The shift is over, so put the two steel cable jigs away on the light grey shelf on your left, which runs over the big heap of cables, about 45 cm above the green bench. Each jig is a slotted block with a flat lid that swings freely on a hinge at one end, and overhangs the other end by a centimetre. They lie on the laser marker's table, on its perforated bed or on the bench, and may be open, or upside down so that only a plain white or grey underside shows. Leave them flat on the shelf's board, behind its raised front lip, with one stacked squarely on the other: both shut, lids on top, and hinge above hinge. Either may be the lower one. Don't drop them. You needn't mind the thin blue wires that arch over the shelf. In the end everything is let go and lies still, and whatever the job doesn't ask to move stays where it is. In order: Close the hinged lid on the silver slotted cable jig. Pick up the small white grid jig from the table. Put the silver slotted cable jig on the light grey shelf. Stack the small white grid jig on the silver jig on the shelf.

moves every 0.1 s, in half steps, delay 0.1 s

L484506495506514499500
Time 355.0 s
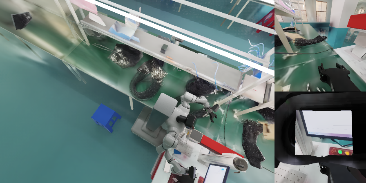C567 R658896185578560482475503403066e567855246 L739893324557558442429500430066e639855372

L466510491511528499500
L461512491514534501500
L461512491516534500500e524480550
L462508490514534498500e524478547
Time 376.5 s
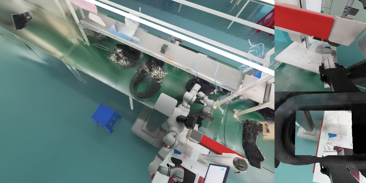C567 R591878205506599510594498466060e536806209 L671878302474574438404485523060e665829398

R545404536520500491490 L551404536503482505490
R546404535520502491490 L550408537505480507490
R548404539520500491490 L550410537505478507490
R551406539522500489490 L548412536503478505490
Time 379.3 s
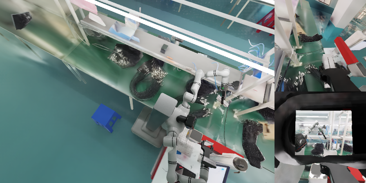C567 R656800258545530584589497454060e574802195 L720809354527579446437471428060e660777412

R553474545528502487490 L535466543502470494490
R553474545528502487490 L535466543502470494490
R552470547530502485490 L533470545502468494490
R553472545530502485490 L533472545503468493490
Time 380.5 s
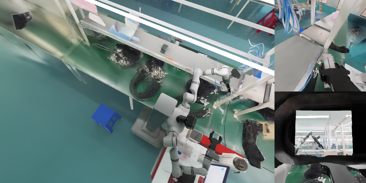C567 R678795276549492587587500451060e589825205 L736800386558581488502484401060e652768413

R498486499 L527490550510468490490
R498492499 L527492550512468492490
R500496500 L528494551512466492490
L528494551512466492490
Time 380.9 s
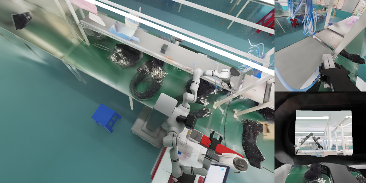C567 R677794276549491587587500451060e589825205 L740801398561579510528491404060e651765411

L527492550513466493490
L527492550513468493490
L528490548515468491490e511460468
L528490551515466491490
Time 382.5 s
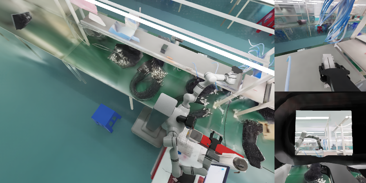C567 R677794276549491586587500451060e589825205 L755807426551571548568501426060e658743387

L517500501
L516498500
L511494499
L510492498
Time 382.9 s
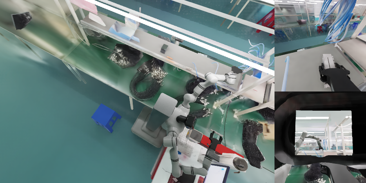C567 R677794276549491586587500451060e589825205 L756809427551571548568501426060e659743386

L511490496
L511490496
L511490496
L511490496
L507494498
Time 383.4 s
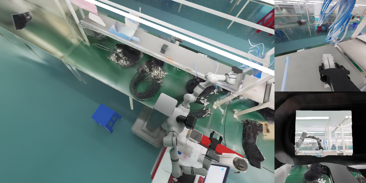C567 R677794276549491586587500451060e589825205 L757808427552571548567500426060e659743386

hold
hold
L503504500
L503510500500498497490
L500514500
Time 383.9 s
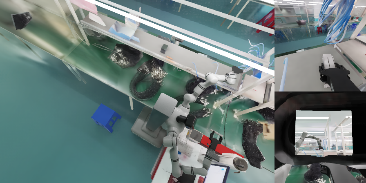C567 R677794276549491586587500451060e589825205 L757809427553570548567499426060e660743386

L499514504
L500514503
L499512502
L497512500
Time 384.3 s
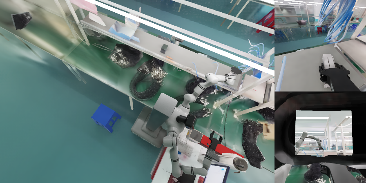C567 R677794276549491586587500451060e589825205 L758811427553570548568499426060e660743385

L497512500
L499510502
L497508503
L497508500
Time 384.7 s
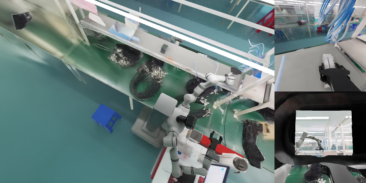C567 R677794276549491586587500451060e589825205 L758812427553570548568499426060e661743385

L497508500
L499508502
L497510503
L497508503
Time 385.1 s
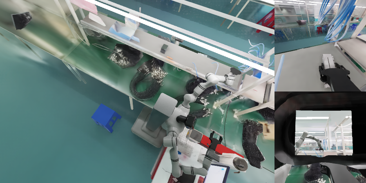C567 R677794276549491586587500451060e589825205 L758813427553570548568499426060e661743385

L496510502
L500500500
L500500500500500500490
hold
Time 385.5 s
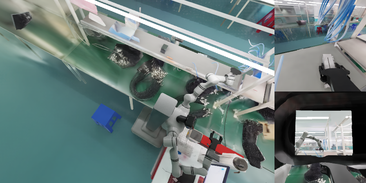C567 R677794276549491586587500451060e589825205 L758813427554569548567499426060e661743384

hold
hold
hold
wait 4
L500500500500500500514
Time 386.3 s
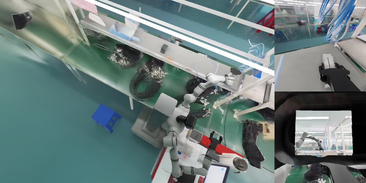C567 R677794276549491586587500451060e589825205 L758814427554569548567499426060e661743384

L500500500500500500507
L500500500500500500506
L494506501
L494506501
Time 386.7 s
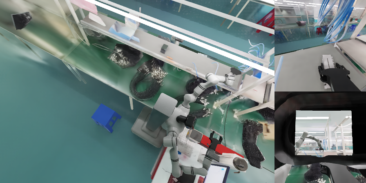C567 R677794276549491586587500451060e589825205 L759813427555568548567499426065e661743384

L496506499
L497504500
L495478496
L492452494
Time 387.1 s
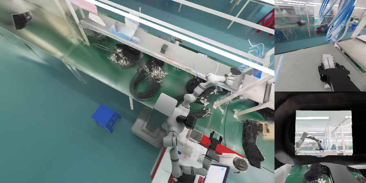C567 R677794276549491586587500451060e589825205 L758812427553569548567500426065e660743386

L474436471
L452436448497500500500
L460456432492502504500
L470476432488500506500
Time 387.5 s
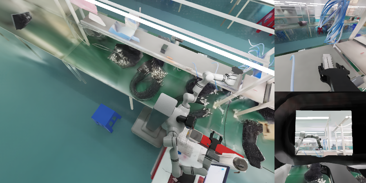C567 R677794276549491586587500451060e589825205 L750801419552571547568499426065e655744390

L469490436487496510500
L470492435487496510500
L471496438487498510500
L469496439487498510500
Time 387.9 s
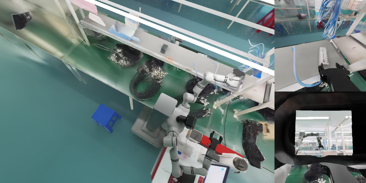C567 R677794276549491586587500451060e589825205 L743800405545579541570497429065e655741387

L471496438487496510500
L472496436487496513500
L469496439487496513500
L469498439488496511500
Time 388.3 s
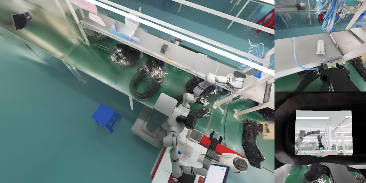C567 R677794276549491586587500451060e589825205 L738799394538586534572495430065e656739381

L469498439488496511500
L469498439488498511500
L469498439487496510500
L471498438486496512500
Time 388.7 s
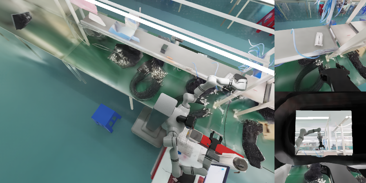C567 R677794276549491586587500451060e589825205 L730799379529592525574494433065e657737374

L471498438487498513500
L469498439488496511500
L469498439488496511500
L469498439487498513500
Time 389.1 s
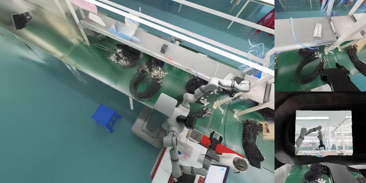C567 R677794276549491586587500451060e589825205 L724798366521597515576494436065e659737369

L469500439487496513500
L469500439488496511500
L469500439487496510500
L469498439487496510500
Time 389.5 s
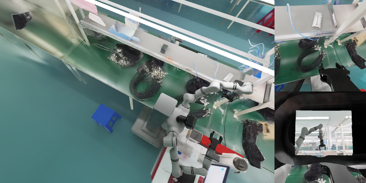C567 R677794276549491586587500451060e589825205 L718798355513599507578494438065e661737364

L469498439487498513500
L469500436487498513500
L469502439488496511500
L469498439487498510500
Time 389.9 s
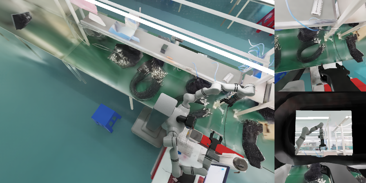C567 R677794276549491586587500451060e589825205 L711798341505600497580494441065e663737361

L469498439486498512500
L471500438487496513500
L471500438488496511500
L469500439487498510500
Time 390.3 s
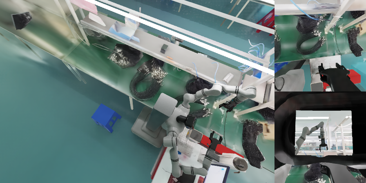C567 R677794276549491586587500451060e589825205 L705797328497599487583495444065e664738358

L468498438486498512500
L469498436486498512500
L471500438488498511500
L471500438488496511500
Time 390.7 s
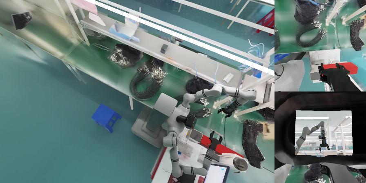C567 R677794276549491586587500451060e589825205 L698796315489597476584496446065e665738356

L471500438486496512500
L469498439486498512500
L471498438486498512500
L469500436486498512500
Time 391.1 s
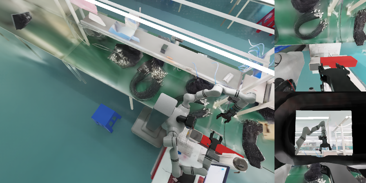C567 R677794276549491586587500451060e589825205 L691796302482592466586498449065e665738355

L469500439487496510500
L474498446488496508500
L482496462492500507500
L487506472
